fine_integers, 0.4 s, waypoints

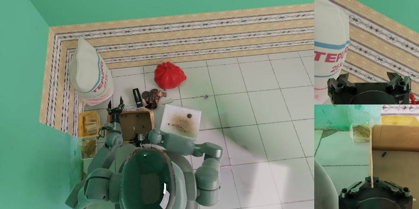R 265 203 174, -2 69 -72, 99 9 6, 4. L 524 278 384, 98 10 -17, 17 -87 46, 89. Camera 53 -24 1584, 34 2 -94, 1 -100 -1
26524,20251,17372,-16788,-18805,-7369,358,52378,27822,38380,21401,6464,18455,8935

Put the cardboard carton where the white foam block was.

26318,20375,12539,-16802,-18799,-7342,0,52368,27825,38360,21416,6439,18424,8850
